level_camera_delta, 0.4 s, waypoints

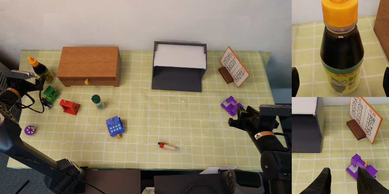R 324 618 225, 4 57 82, 100 1 -5, 26. L -513 759 439, 12 50 86, 99 3 -16, 82. Camera 861, -1 91 40, 100 1 0

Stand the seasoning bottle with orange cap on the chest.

R500500500500500500499 L497503510501500501501
